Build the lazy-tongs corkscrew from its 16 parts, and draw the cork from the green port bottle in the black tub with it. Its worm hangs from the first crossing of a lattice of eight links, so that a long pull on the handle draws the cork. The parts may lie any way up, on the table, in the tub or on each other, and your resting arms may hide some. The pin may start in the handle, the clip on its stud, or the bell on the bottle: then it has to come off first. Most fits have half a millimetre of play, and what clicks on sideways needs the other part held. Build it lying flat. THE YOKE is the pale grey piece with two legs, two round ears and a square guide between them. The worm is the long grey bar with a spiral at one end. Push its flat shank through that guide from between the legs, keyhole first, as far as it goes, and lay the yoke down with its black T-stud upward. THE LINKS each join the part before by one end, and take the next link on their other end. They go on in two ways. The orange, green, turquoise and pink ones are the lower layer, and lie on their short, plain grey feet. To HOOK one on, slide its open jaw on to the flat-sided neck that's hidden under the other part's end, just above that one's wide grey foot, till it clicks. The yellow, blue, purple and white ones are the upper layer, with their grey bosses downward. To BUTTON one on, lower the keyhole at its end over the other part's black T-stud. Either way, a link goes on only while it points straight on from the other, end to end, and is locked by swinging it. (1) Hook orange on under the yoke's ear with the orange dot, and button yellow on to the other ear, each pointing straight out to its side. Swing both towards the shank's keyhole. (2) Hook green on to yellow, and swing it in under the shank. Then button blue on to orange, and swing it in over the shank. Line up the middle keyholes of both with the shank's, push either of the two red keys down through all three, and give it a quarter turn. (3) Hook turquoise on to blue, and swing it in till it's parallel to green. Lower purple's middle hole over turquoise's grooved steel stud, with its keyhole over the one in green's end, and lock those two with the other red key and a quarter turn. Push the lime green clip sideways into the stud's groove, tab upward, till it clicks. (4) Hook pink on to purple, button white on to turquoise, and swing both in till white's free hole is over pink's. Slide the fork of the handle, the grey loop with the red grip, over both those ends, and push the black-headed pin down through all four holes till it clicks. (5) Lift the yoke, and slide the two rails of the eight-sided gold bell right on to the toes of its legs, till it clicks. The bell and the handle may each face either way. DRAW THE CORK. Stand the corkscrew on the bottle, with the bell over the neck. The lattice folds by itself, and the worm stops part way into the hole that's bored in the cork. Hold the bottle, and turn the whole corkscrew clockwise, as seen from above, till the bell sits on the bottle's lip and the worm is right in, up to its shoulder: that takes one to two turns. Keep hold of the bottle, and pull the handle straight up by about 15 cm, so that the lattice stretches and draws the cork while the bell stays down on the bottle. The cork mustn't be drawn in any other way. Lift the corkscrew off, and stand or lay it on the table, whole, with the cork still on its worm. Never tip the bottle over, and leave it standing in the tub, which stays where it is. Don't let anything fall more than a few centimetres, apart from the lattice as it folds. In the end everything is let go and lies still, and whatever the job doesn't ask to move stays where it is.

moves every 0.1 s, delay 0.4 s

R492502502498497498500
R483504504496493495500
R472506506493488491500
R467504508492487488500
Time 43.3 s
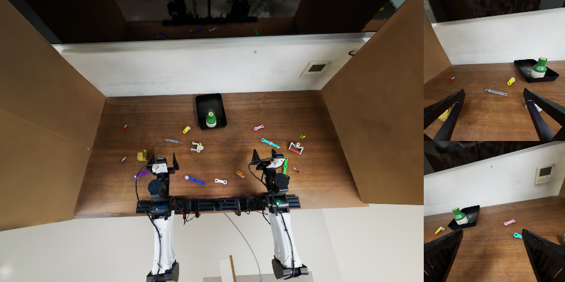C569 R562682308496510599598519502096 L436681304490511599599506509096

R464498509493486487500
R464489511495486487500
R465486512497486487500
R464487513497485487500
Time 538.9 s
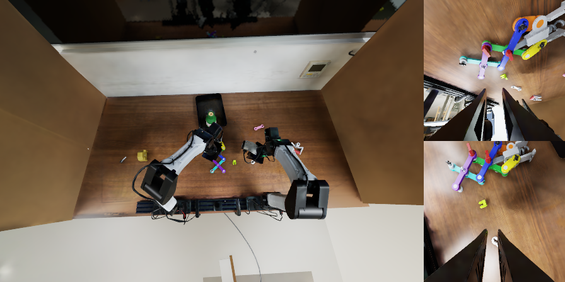C569 R548707306458590510538508592017 L506701304534593488554491584027

R532498500493528492500 L521507505509526507506
R533496502494528492500 L521509505509526507500
R533495502494528492500 L521511504509526508500
R533495502493528492500 L521511504509526508500
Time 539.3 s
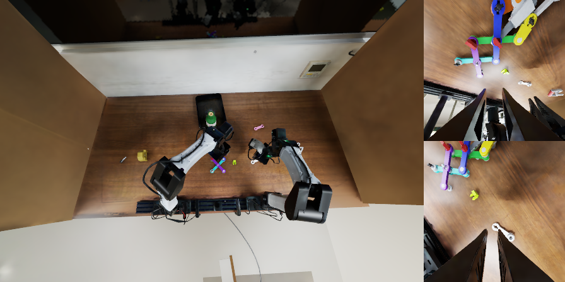C569 R557707305465593511561514578017 L513700304525596487574490567028

R532496502493528492500 L522512504509526508500
R533497502493529492500 L521512504509526509500
R533498500492529492500 L521512504509526509500
R533499499491529492500 L520516504509525508500
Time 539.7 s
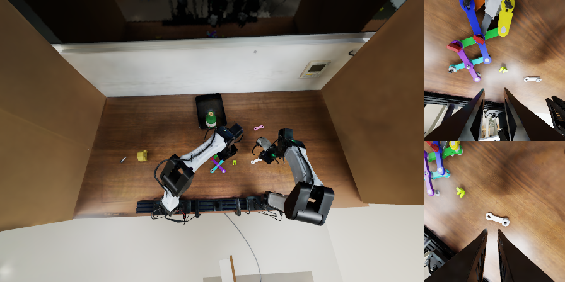C569 R566706305473596512580515558017 L519701304516598489588490546032

R533500499491529492500 L519521505509524507500
R534500499491529492500 L513528505506517506500
R532500499491527492500 L509530506505511504500
R525501499493521494500 L505524505503506503500
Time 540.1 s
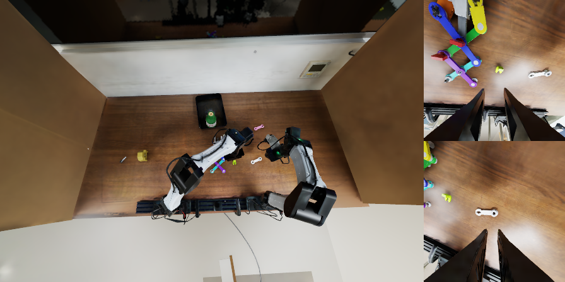C569 R575704306482598513593512535017 L526704303507600494597494522032

R523502498494519494500 L500518501502504504500
R521502497494518494500 L498516498500503505500
R521501498494517494500 L498515498500503505500
R519501498494515495500 L499514497500503504500
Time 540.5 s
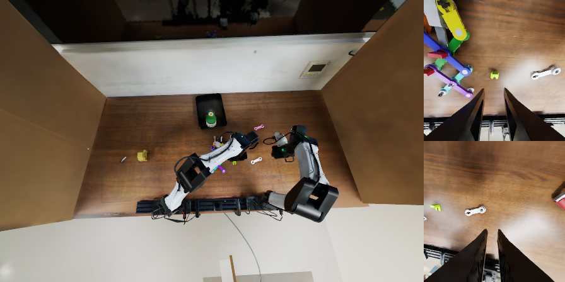C569 R583703307490599509599509509017 L530710305504600499600496507032

R518501498495513495500 L499514497500503504500
R516502498495512495500 L499514497499503504500
R516502498495512495500 L499512498499502504500
R516502497495512496500 L500507499
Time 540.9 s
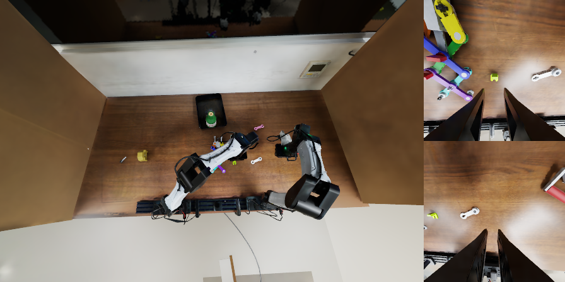C569 R588702307494600506600507494017 L530711305504600500600496506032

R514502497496510496500
R510502497497507496500 L501497501
R507502497497505497500 L501496501
R507503498497504497500 L502496501
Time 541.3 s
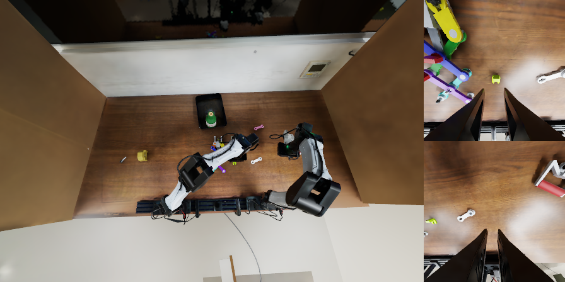C569 R591702307496600504599504484017 L529714304501600499600499504032

R506503498497503497500 L502497502
R506503498498503497500 L502497502
R505502498498502498500 L502497502
R503501498 L502497501
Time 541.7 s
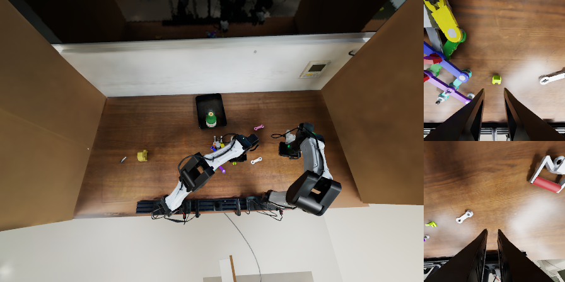C569 R592702307497600503598503479017 L529715304500600499600500504032

R502501499 L501498501
hold
hold
hold
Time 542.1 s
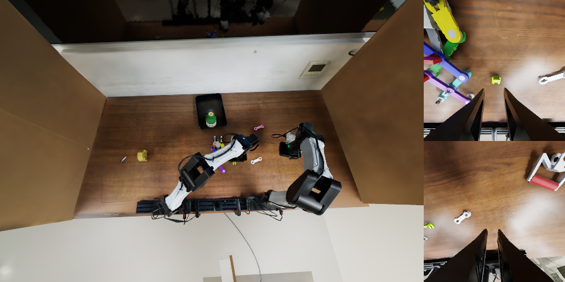C569 R593702307499600501597501477017 L530715304500600499600500504032

hold
L501505500
L502512499500501499500
L501517498
L499521496
L495524493497501503500
L494524492497501503500
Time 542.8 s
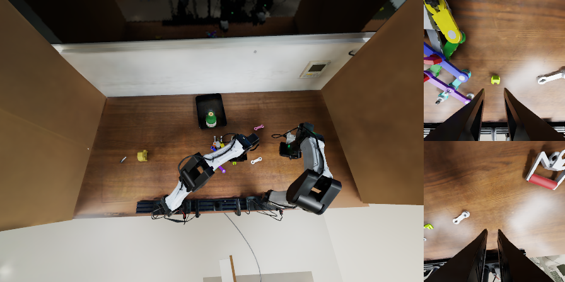C569 R594703306500600501597500477017 L530714305501600500600499504032

L494520493497501503500
L494519492497501502500
L495519493497501502500
L494519493497501502500
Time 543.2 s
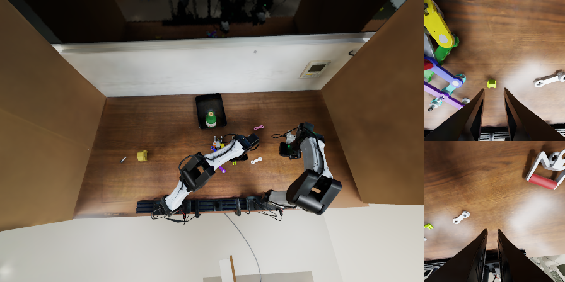C569 R594703306500600501597500477017 L532717306503600502600497503032

L494519492497501503500
L494518492497501503500
L494516493497501502500
L494514493498501502500
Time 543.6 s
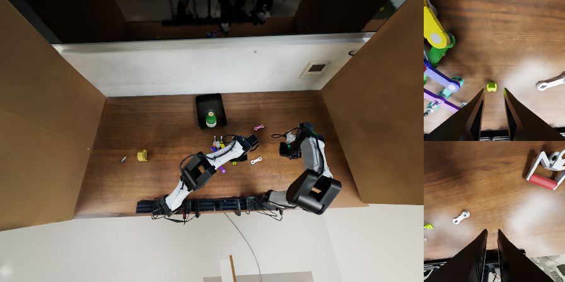C569 R594703306500600501597500477017 L532719306503600501600497503032

L494513493498501502500
L494512493497501502500
L494511493498501502500
L496509494
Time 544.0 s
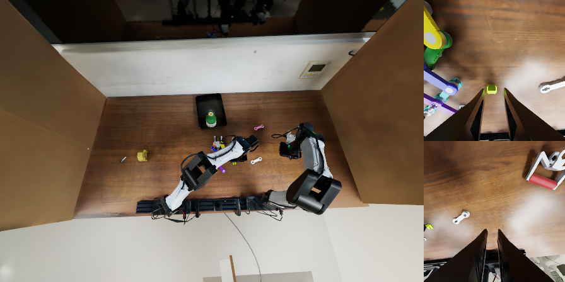C569 R594703306500600501597500477017 L532721306503600501600497503032

L498506495
L500503498
L500502498
hold
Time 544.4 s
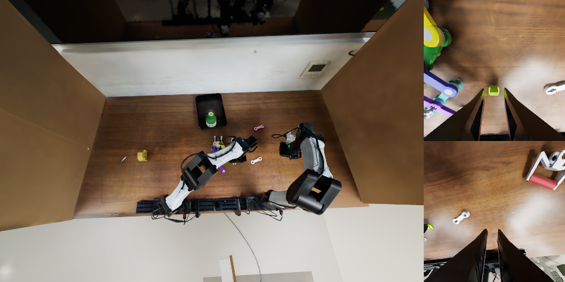C569 R594703306500600501597500477017 L531723305502600500600498503032

L500501499499500500468
L500500500499500500468
L501500500499500500487
L501500500500500500487
